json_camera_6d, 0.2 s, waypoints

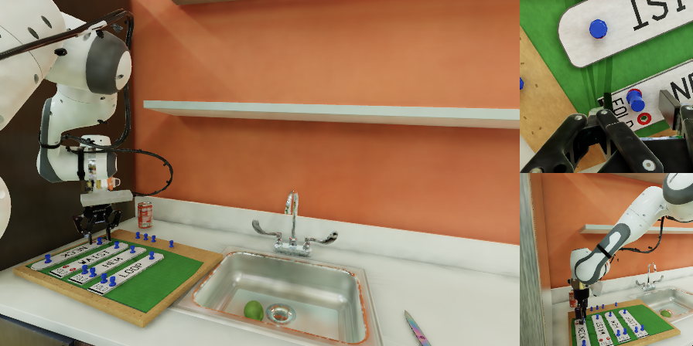R -539 223 853, -5 99 15, -70 7 -72, 46. Camera 532, 5 -99 -16
{"arm": {"position": [-0.539, 0.223, 0.853], "rotation": [0.717, 0.146, -0.682, -0.695, 0.074, -0.715], "gripper": 0.046}}

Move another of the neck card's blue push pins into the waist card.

{"arm": {"position": [-0.538, 0.220, 0.851], "rotation": [0.724, 0.143, -0.675, -0.688, 0.078, -0.721], "gripper": 0.046}}
